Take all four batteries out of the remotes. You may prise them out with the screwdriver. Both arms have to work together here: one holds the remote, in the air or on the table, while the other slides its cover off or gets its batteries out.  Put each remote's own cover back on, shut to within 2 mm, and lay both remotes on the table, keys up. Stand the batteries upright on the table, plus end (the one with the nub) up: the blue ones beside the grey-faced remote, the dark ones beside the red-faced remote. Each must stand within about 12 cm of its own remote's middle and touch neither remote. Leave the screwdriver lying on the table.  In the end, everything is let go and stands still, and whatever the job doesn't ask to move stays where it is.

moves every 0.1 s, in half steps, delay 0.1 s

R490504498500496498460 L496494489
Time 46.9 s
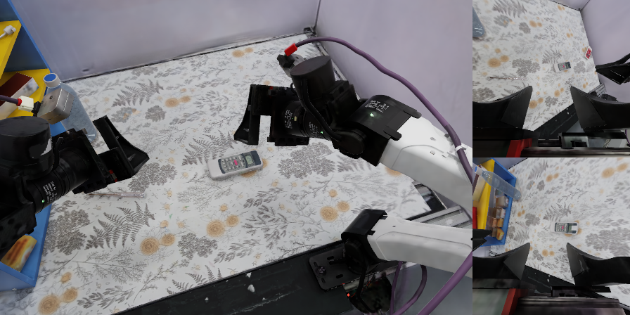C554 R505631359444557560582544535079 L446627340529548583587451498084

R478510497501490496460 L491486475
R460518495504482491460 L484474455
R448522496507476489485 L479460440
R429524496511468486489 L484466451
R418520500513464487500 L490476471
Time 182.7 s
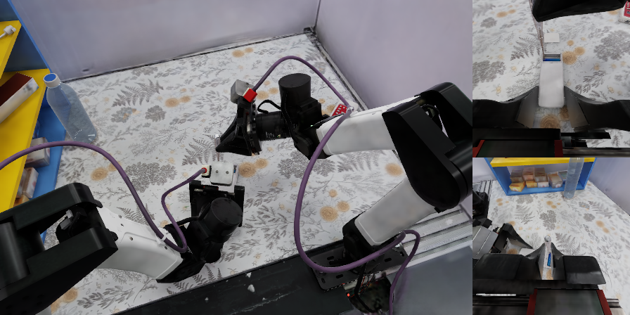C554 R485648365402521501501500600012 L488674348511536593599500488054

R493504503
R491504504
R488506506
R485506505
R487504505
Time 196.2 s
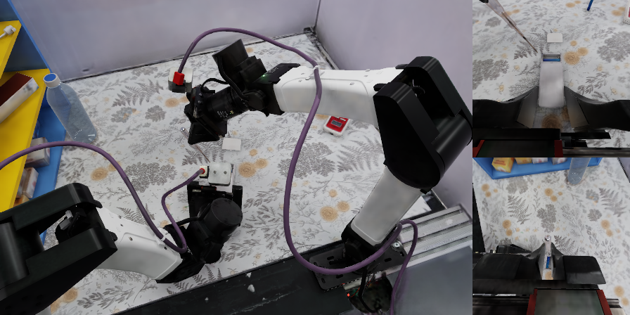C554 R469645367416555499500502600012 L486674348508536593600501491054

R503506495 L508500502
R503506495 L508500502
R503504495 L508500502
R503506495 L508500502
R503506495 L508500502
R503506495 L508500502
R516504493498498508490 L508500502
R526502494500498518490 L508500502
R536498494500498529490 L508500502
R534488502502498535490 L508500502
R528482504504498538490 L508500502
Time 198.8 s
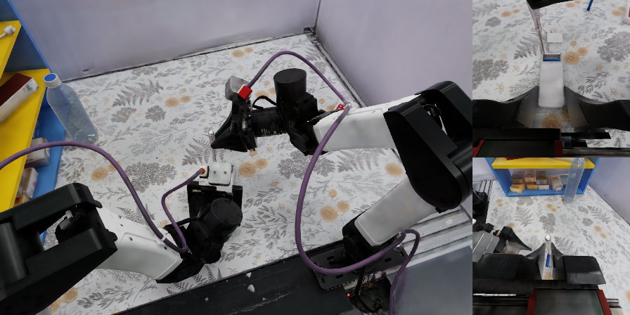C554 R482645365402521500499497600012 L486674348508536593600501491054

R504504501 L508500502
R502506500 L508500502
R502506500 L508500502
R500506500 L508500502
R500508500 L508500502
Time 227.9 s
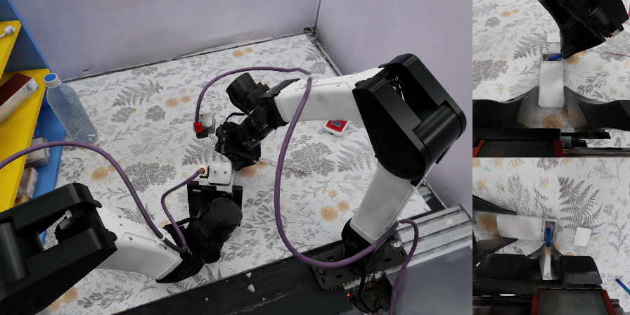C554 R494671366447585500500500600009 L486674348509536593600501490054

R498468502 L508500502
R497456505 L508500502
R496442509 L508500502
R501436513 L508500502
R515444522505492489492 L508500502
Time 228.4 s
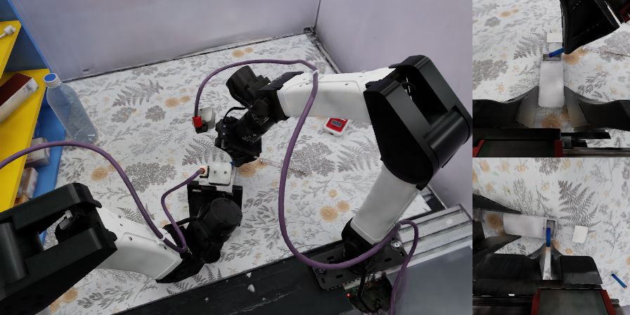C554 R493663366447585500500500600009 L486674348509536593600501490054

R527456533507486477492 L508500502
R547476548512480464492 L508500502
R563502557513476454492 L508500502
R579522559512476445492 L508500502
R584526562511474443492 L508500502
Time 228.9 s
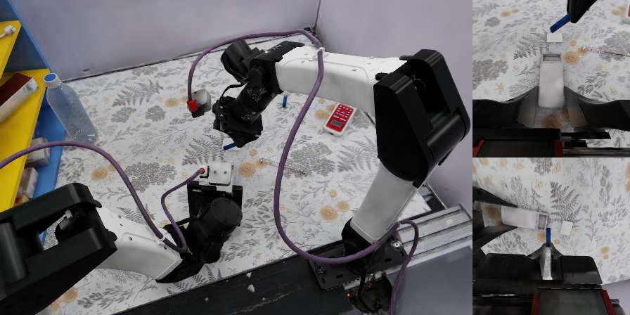C554 R497656373459591502490493599009 L486674348509536593600501490054

R583520566515472444492 L508500502
R581514570515470444492 L508500502
R582514570515470444492 L508500502
R582514570515470444492 L508500502
R584512571515470444492 L508500502
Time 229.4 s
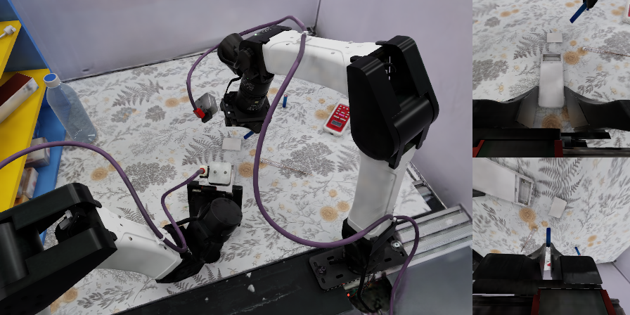C554 R507658384485599507472489595009 L486674348509536593600501490054

R584510572515470444492 L508500502
R582508574515472444492 L508500502
R581508576515472444492 L508500502
R581506576515472442492 L508500502
R583504576515470442492 L508500502
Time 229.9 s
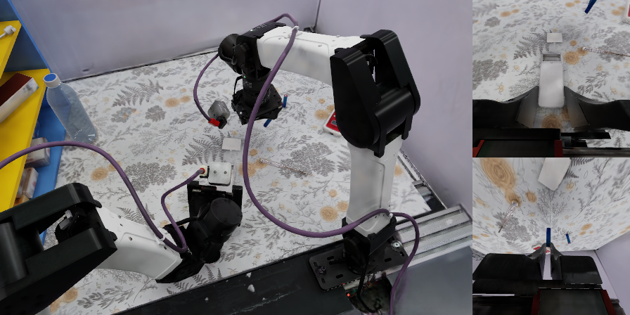C554 R518659395511598517455490589009 L486674348509536593600501490054

R579504576515470442492 L508500502
R575504575517470442492 L508500502
R561522565515476452492 L508500502
R550540550511484461492 L508500502
R543554535505490470492 L508500502
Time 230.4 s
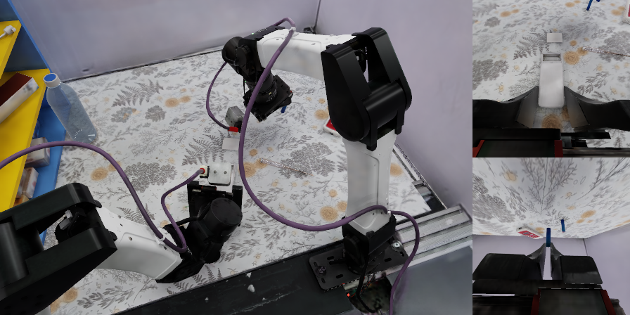C554 R527659406530591530440494580009 L486674348509536593600501490054

R539554525501494476492 L508500502
R536546523501496480492 L508500502
R533540518500496482492 L508500502
R530540513500498484492 L508500502
R527538506497498485492 L508500502
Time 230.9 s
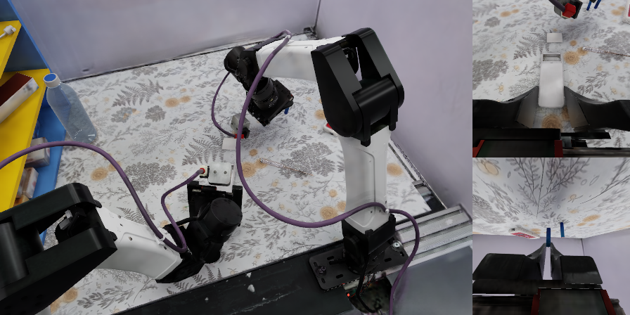C554 R529664409533588533437495578009 L486674348509536593600501490054

R528538504497500485492 L508500502
R528538502497500487492 L508500502
R528538502497500487492 L508500502
R529534500495500487492 L508500502
R528530502495500487492 L508500502
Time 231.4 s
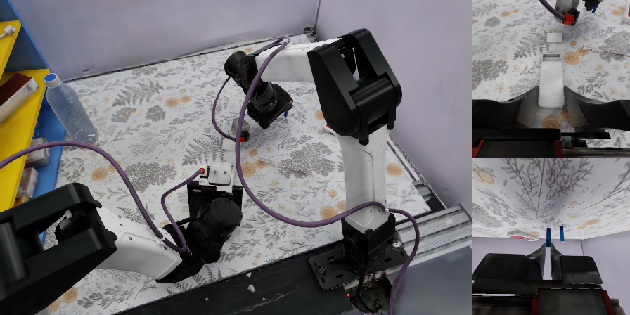C554 R529667409534588533437495578009 L486674348509536593600501490054

R529526500495502487492 L508500502
R529524500495502487492 L508500502
R529524500495502487492 L508500502
R529524500497502487492 L508500502
R525520499497500487492 L508500502
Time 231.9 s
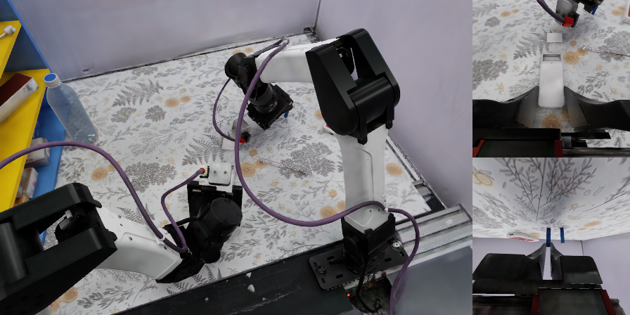C554 R530669409535588532437497578009 L486674348509536593600501490054

R516512500498500491492 L508500502
R506502501 L508500502
L508500502
L508500502
L508500502
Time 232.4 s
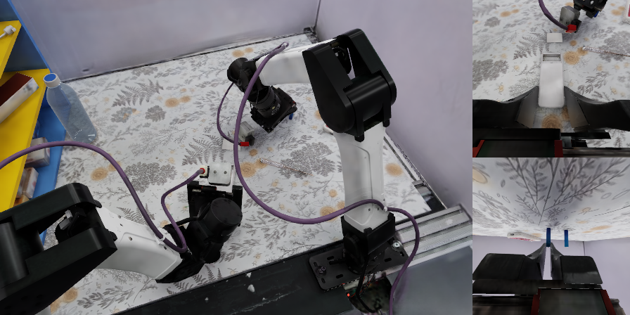C554 R532670409539586532437500578009 L486674348509536593600501490054

L508500502
R500502498500500500530 L508500502
R500500498500500500530 L508500502
R500502498500500500527 L508500502
L508500502
L508500502
L508500502
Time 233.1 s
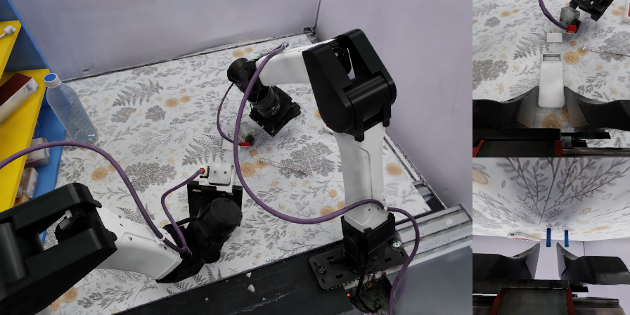C554 R532671409539586532437500578038 L486674348509536593600501490054

L508500502
L508500502
L508500502
L508500502
L508500502
L508500502
L508500502
L508500502
L508500502
L508500502
L508500502
L508500502
L508500502
L508500502
R500490500 L508500502
R500482500 L508500502
R500468500 L508500502
R500454500 L508500502
R492434498 L508500502
R482414500 L508500502
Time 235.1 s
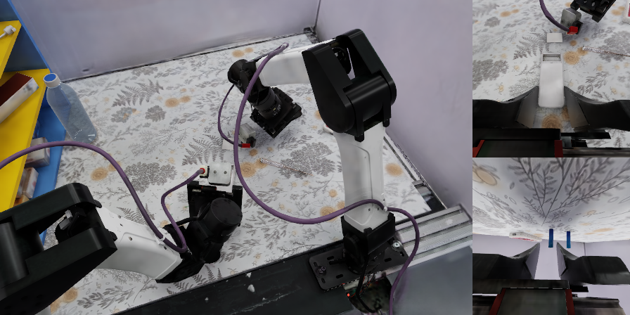C554 R533669408541587529437504578038 L486674348509536593600501490054

R473416502508516510500 L508500502
R470428497513530515500 L508500502
R471450491514544520528 L508500502
R470474481512552521528 L508500502
R467492474507554522521 L508500502
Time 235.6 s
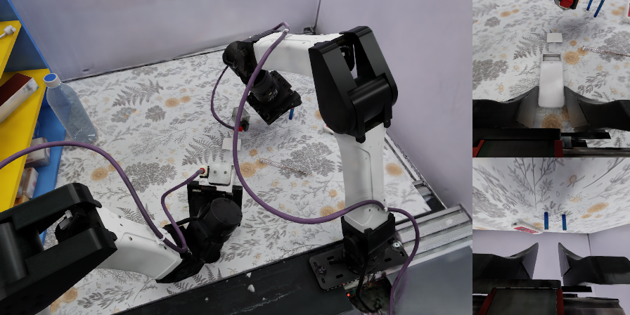C554 R530659410540587530450493586065 L486674348509536593600501490054

R463504473505556524500 L508500502
R460506470505558524500 L508500502
R457504472506558526500 L508500502
R456504469508558527500 L508500502
R456504467506558526500 L508500502
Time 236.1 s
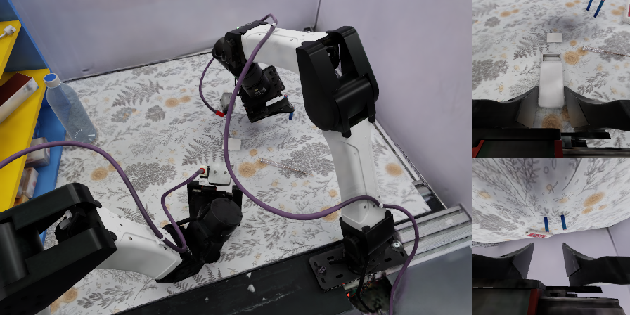C554 R526660408538590523481484597066 L486674348509536593600501490054

R456504469506558526500 L508500502
R453506473506560526500 L508500502
R451506470506560526500 L508500502
R451506470507560524500 L508500502
R450504468509558525500 L508500502
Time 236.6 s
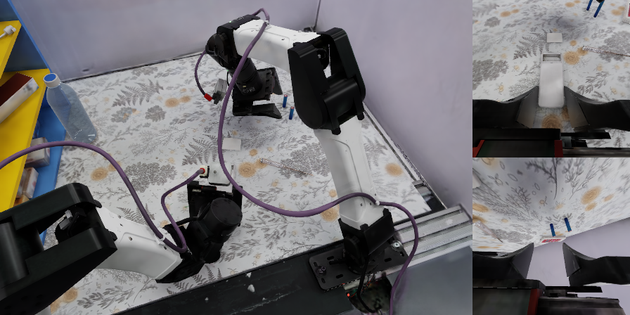C554 R520662405534593517515477596066 L486674348509536593600501490054

R449504470508558527500 L508500502
R449504470508558527500 L508500502
R447502473508558527500 L508500502
R444504475508558527500 L508500502
R446504475508560527500 L508500502
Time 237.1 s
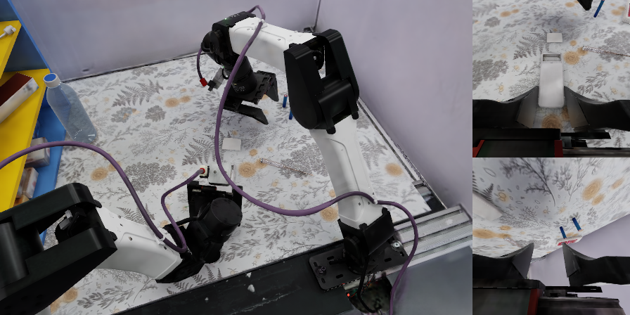C554 R515663402528595513547474584066 L486674348509536593600501490054

R444504475508558527500 L508500502
R444502477508558527500 L508500502
R441502480508558528500 L508500502
R438502482510558529500 L508500502
R438502484512558529500 L508500502
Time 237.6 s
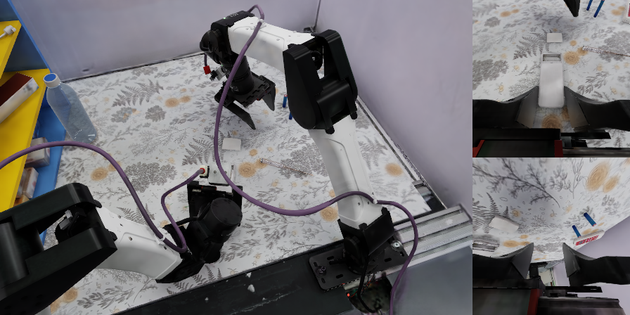C554 R510665398522597510574477563066 L486674348509536593600501490054

R435500487514558530500 L508500502
R436500483514558530500 L508500502
R438498482512558529500 L508500502
R438492482514560530500 L508500502
R438482486515560532500 L508500502
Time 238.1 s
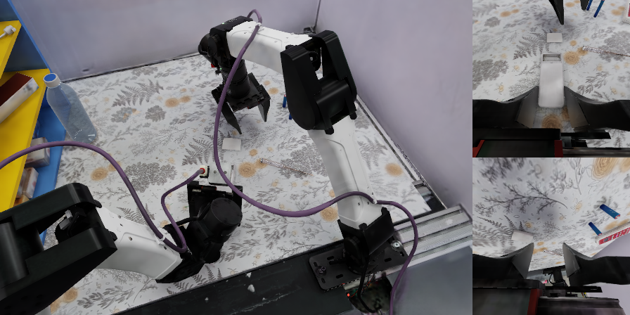C554 R504669396516598509592482534066 L486674348509536593600501490054

R447474490514544528500 L508500502
R446470492514540528500 L508500502
R448472494515536526500 L508500502
R451476491513536525500 L508500502
R451476491513536525500 L508500502
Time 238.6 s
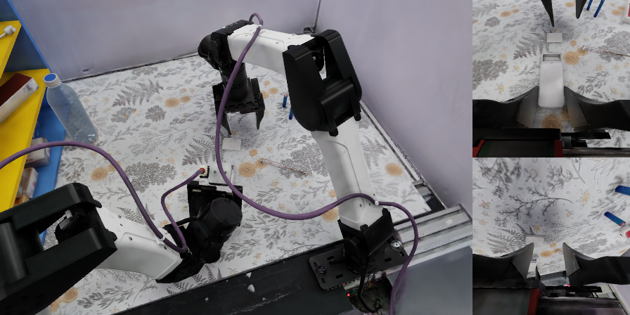C554 R500670394511599512599488510066 L486674348509536593600501490054

R452474493513536525500 L508500502
R452472493513536524500 L508500502
R454472496511530523500 L508500502
R460470497510520519500 L508500502
R466470498509512516500 L508500502
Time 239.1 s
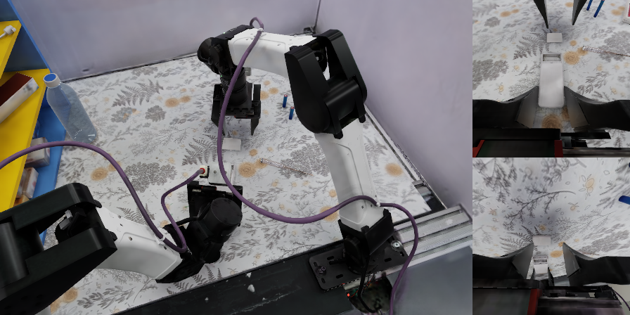C554 R497671393508599514599493491066 L486674348509536593600501490054

R472470498507506514500 L508500502
R474470496505504513500 L508500502
R476470497505502513500 L508500502
R476470497506502512500 L508500502
R478472497506500512500 L508500502
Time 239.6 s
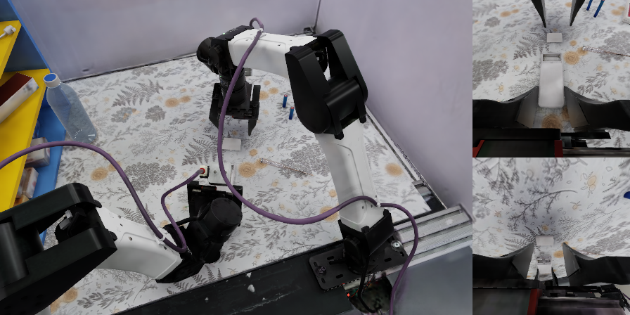C554 R495669393505599516599497488066 L486674348509536593600501490054

R484480496503500507500 L508500502
R492494498 L508500502
R498504500 L508500502
R502506500 L508500502
R502506500 L508500502
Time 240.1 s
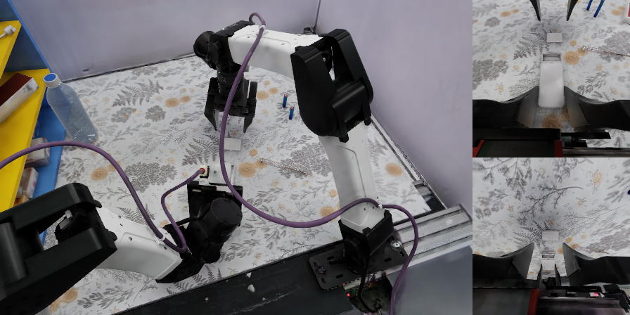C554 R493666392501598518599501489066 L486674348509536593600501490054

R502506500 L508500502
R500506500 L508500502
R500506502 L508500502
R500506502 L508500502
R499506504 L508500502
R500506502 L508500502
R500504502 L508500502
L508500502
L508500502
L508500502
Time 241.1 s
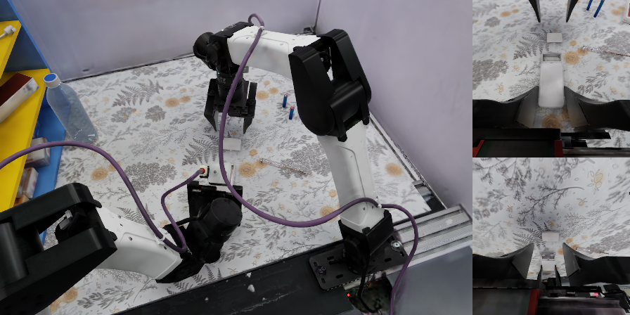C554 R492667392502598517599500489066 L486674348509536593600501490054

L508500502
L508500502
L508500502
R504514501500498500500 L508500502
R506528501500496500500 L508500502
R506526499 L508500502
R507538495 L508500502
R507542495 L508500502
R507544495 L508500502
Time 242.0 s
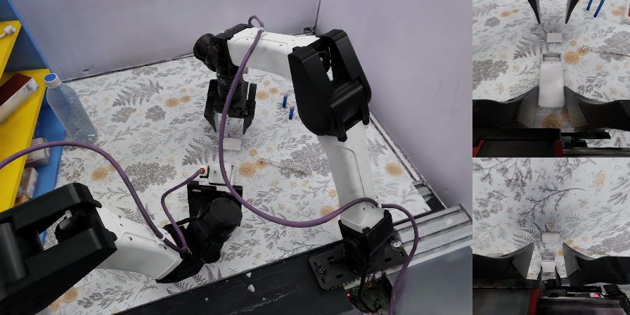C554 R492669392501598518599501489066 L486674348509536593600501490054

R507536497 L508500502
R507534497 L508498502
R507532497 L508500502
R507536495 L508500502
R510540494 L508500502
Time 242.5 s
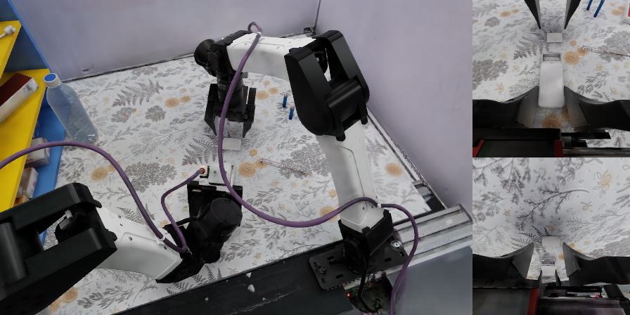C554 R492673393501598518599501489066 L486674348509536593600501490054

R507536495 L508500502
R507528495 L508500502
R507522495 L508500502
R510518494 L508498502
R510518492 L508500502
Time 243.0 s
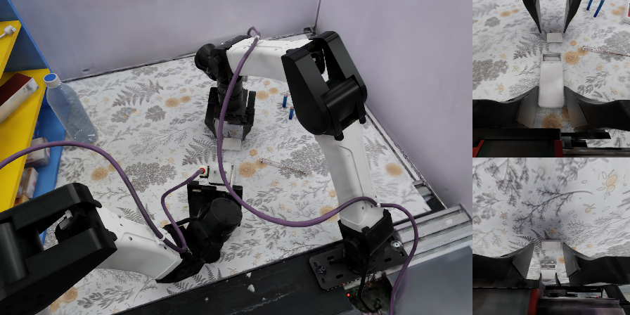C554 R492675393501598518599501489066 L486674348509536593600501490054

R510518492 L508500502
R508514494 L508500502
R504506499 L508500502
L508500502
L508500502
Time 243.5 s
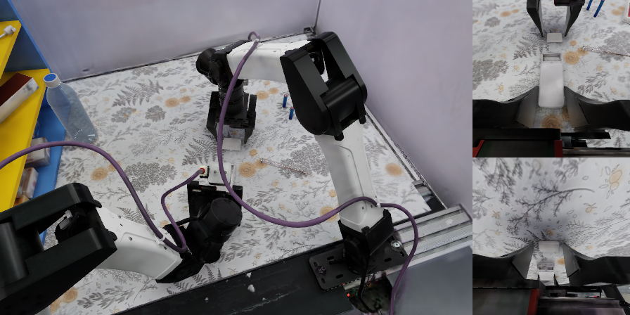C554 R493677392502599517600500491066 L486674348509536593600501490054

L508500502
L508500502
L508500502
L508500502
R502498500500500500494 L508500502
R502498500500500500494 L508500502
R502498500500500500488 L508498502
R502498500500500500488 L508500502
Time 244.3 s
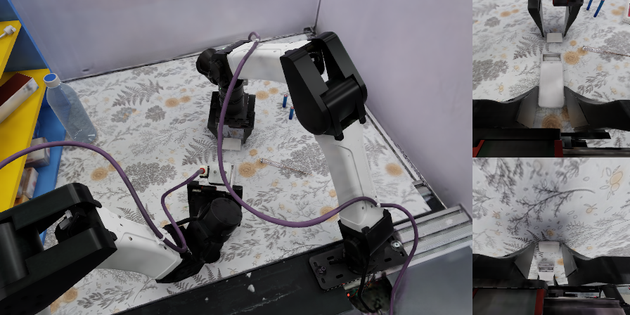C554 R493677392502599517600500491059 L486674348509536593600501490054

R500498500500500500488 L508500502
R500498500500500500488 L508500502
R498498500500500500489 L508500502
R498498500500500500492 L508500502
R498498500500500500493 L508500502
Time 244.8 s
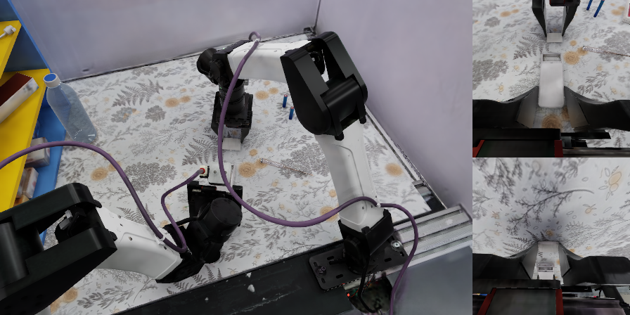C554 R493677392502599517600500491046 L486674348509536593600501490054

R498498500500500500494 L508500502
R498498500500500500504 L508500502
L508500502
L508500502
L508500502
L508500502
L508500502
L508500502
L508500502
L508500502
L508500502
L508500502
L508500502
L508498502
L508500502
R498478502 L508500502
R500456502 L508500502
R500436502 L508500502
R500424498 L508500502
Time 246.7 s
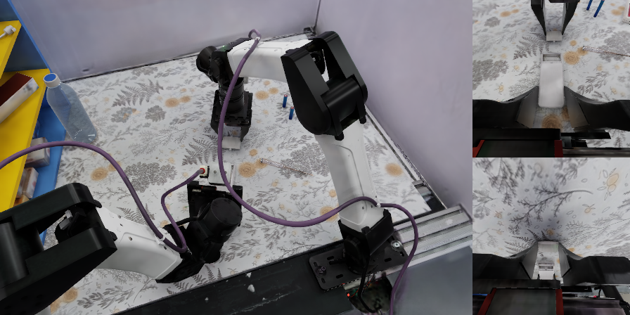C554 R493674393501599517600500491046 L486674348509536593600501490054

R498440471496500501500 L508500502
R496458444489500502500 L508500502
R492472420485500505500 L508500502
R486484407480502506500 L508498502
R487492403478504505500 L508500502
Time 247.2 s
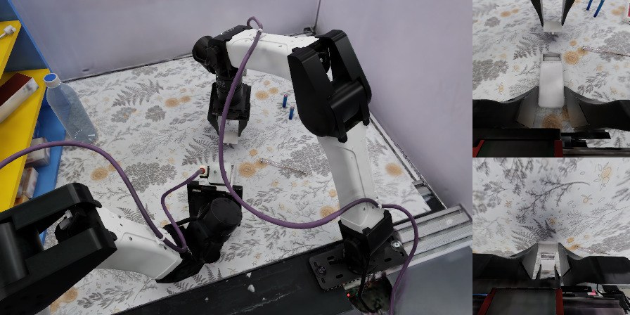C554 R491668387500599513600501492046 L486674348509536593600501490054

R491494414481504504500 L508500502
R494494429483506504500 L508500502
R499492449487506503500 L508500502
R502498466491506502500 L508500502
R507508477494504501500 L508500502
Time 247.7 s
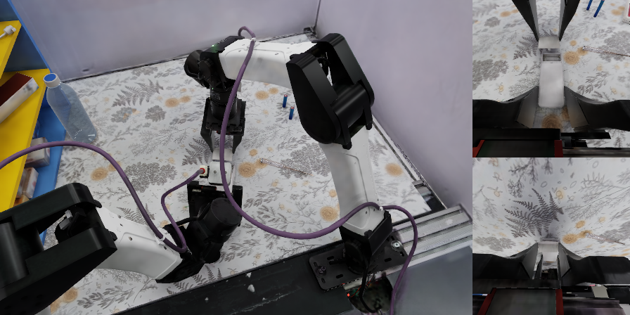C554 R488669377498600505600502492046 L486674348509536593600501490054

R508514481 L508500502
R506516485 L508500502
R503514488 L508500502
R503518488 L508500502
R503520488 L508500502
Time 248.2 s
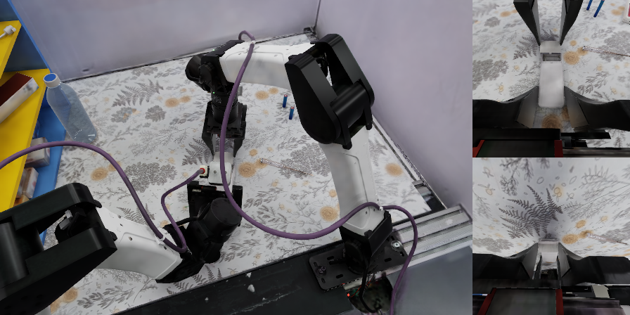C554 R489671376499600504600502492046 L486674348509536593600501490054

R503522488 L508500502
R500516490 L508500502
R502512490 L508500502
R503510488 L508500502
R503510486 L508500502
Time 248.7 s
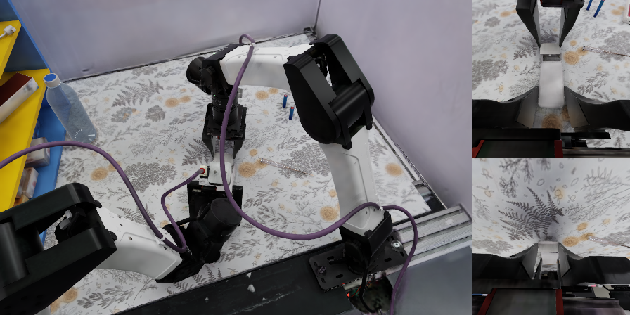C554 R489672376498600505600503492046 L486674348509536593600501490054

R505510487 L508500502
R506510485 L508500502
R505508487 L508500502
R502504492 L508500502
L508500502
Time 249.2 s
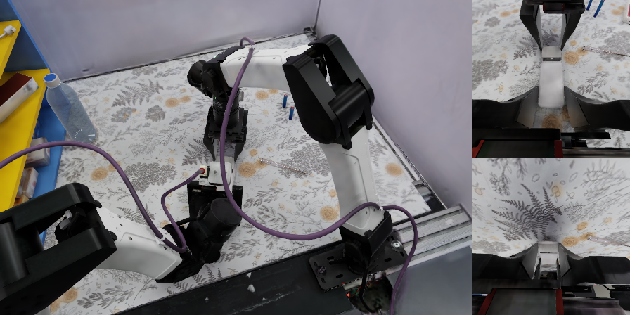C554 R489674374499600503600502491046 L486674348509536593600501490054

L508500502
L508500502
L508500502
L508500502
R502502498 L508500502
R502506498500502498500 L508500502
R505512497 L508500502
R507514497501504496500 L508500502
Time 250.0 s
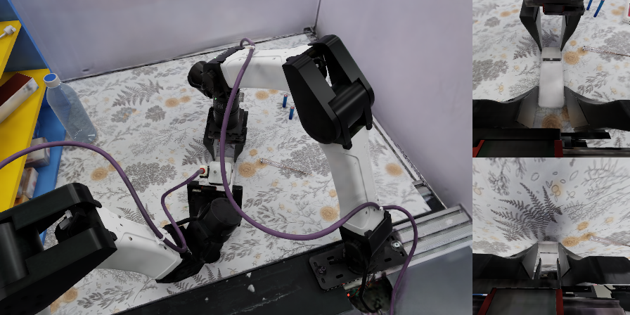C554 R489674374498600503599502490046 L486674348509536593600501490054

R507514497 L508500502
R509514498 L508498502
R508514500 L508500502
R509514498 L508500502
R509514498 L508500502
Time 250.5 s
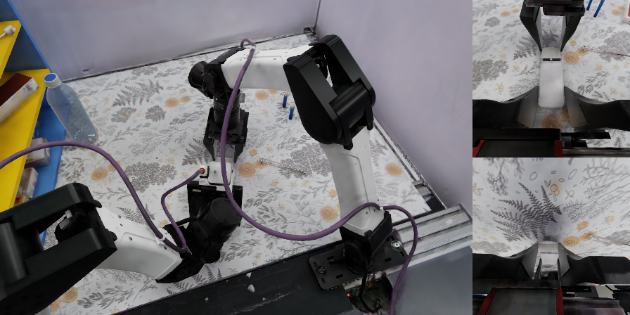C554 R489674374498600503599502488046 L486674348509536593600501490054

R509514498 L508500502
R508512500 L508500502
R508512500 L508500502
R508512500 L508500502
R508512500 L508500502
R508510500 L508500502
R508510500 L508500502
R508510500 L508500502
R508510500 L508498502
R508510500 L508498502
R508510500 L508500502
R508510500 L508500502
R508510500 L508500502
R508510500 L508500502
R508502500 L508498502
R508494500 L508500502
R508486500 L508500502
R506478501 L508500502
R506478501 L508500502
R506478501 L508498502
R506478501 L508498502
R506478501 L508500502
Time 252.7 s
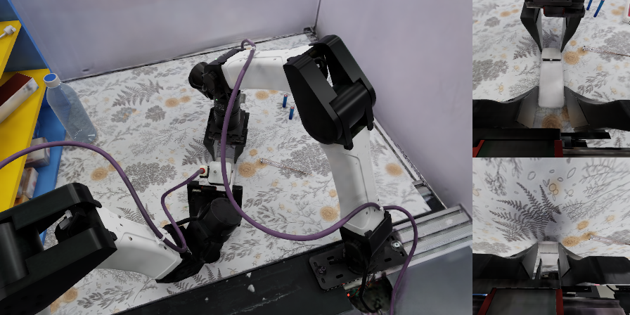C554 R490674374499600503599501487046 L486674348509536593599501490054

R503480503 L508500502
R502482502 L508500502
R495486505 L508500502
R490490508503498507500 L508500502
R490494506503498507500 L508500502
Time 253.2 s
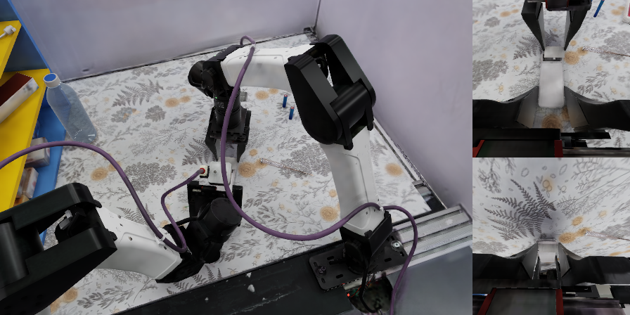C554 R491673373502600502599498488046 L486674348509536593599501490054

R490496506503498507500 L508498502
R489496504503498505500 L508498502
R489496504503498505500 L508500502
R491496504 L508500502
R493496505 L508500502
R495496503 L508500502
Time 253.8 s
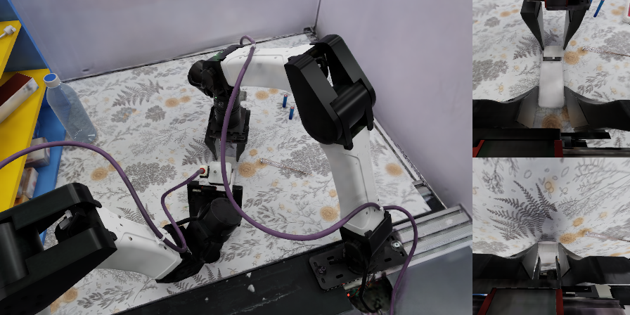C554 R491673374501600503599499488046 L486674348509536593599501490054

R496496501 L508500502
R498496500 L508500502
L508500502
L508498502
L508500502
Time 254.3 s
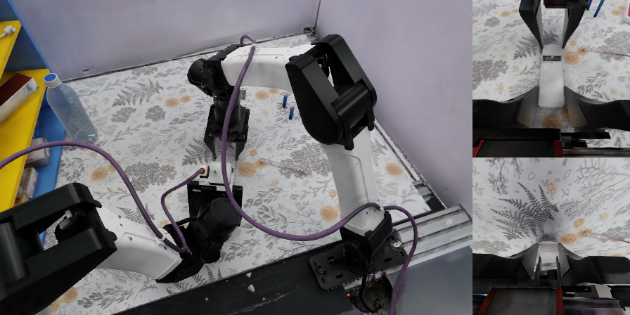C554 R490672374500600504599500488046 L486674348509536593599501490054

L508500502
L508500502
R498506500500500502500 L508500502
R496512499 L508500502
R496514501 L508500502
R498514498 L508500502
R503514497 L508500502
R505514495 L508500502
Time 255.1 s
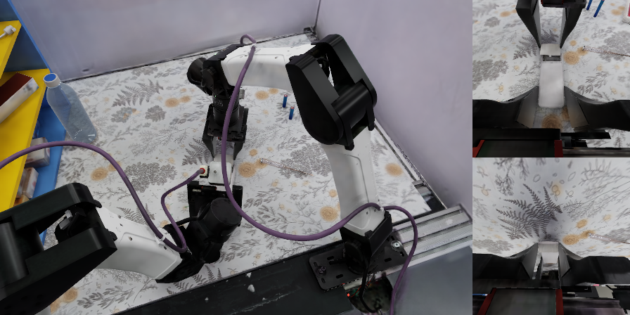C554 R489672375498600505599503489046 L486674348509536593599501490054

R507514495 L508500502
R508514494 L508500502
R506514493 L508500502
R506514491 L508500502
R508514492 L508500502
R508512494 L508498502
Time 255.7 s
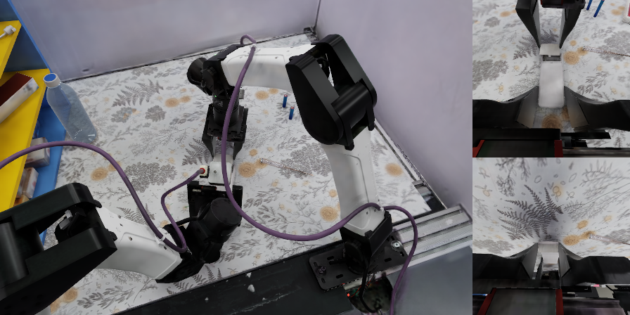C554 R489673375498600505599503489046 L486674348509536593599501490054

R505508497 L508500502
R500506498 L508500502
R500506498 L508500502
R500504498 L508500502
R502504500 L508500502
R502504500 L508500502
R502504500 L508500502
R500504498 L508500502
L508498502
L508500502
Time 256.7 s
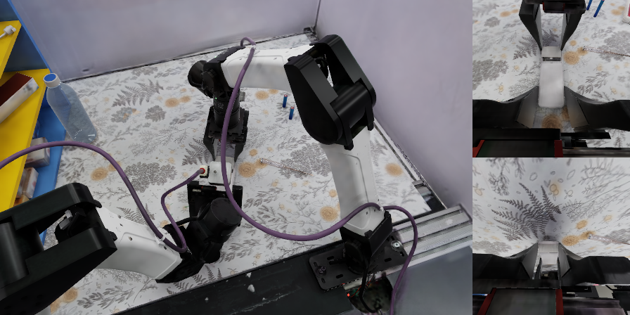C554 R490674374499600504599502488046 L486674348509536593599501490054

L508500502
L508500502
R502504500 L508500502
R502508498 L508500502
R502512498 L508500502
R503516497498500498500 L508500502
R500512498 L508500502
R502508500 L508498502
R502506500 L508500502
